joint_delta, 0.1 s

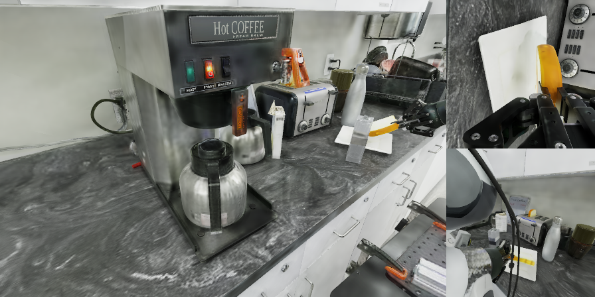R joints 18 -21 -72 -159 79 147 -54, 364 -240 101, 80 23 -55, 53 16 83, 12. Camera 57 638 418, 76 -44 -48, -52 -85 -3

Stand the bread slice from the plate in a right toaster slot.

R392437602472416520595488
